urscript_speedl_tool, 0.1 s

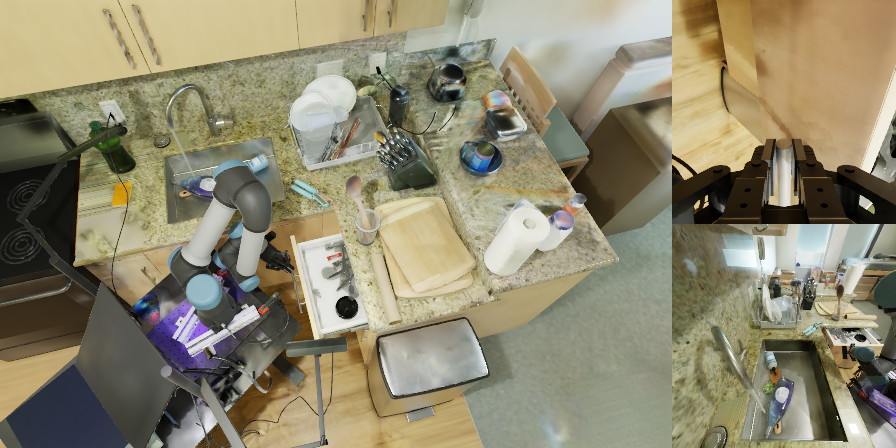R -199 1669 759, 67 70 -27, 74 -64 19, 11. Camera 1592, 0 86 51, 100 0 0

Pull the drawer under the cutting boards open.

speedl(in_tool([-0.001, -0.004, -0.003, 0.00, 0.00, 0.00]), a=5)
rq_move(255)
